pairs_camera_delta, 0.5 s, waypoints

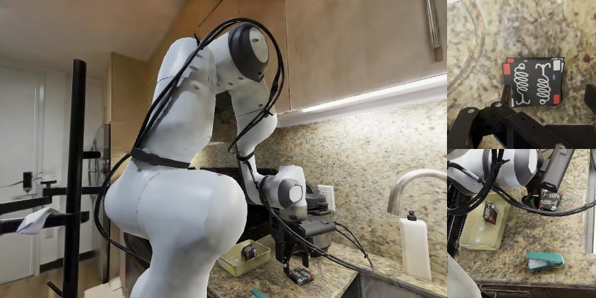R 243 402 597, 4 100 -7, -91 1 -41, 78. Camera 404, -4 -100 6

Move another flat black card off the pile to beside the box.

position x=+14 y=+11 z=+3 rotation rx=-0.1 ry=-3.7 rz=-0.1 grip=+1
